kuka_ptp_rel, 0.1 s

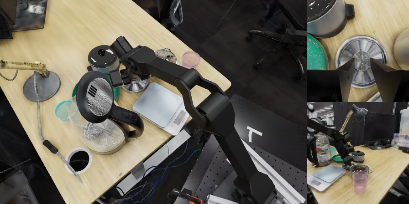R joints 2 142 117 -41 10 21, 571 -5 32, 41 -15 -90, -35 -94 0, 30. Camera 169 228 698, 35 -29 -89, -64 -77 0

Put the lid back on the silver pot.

PTP_REL {A1 0.02, A2 -0.08, A3 -0.24, A4 0.27, A5 0.05, A6 0.08}
GRIP(28.5)
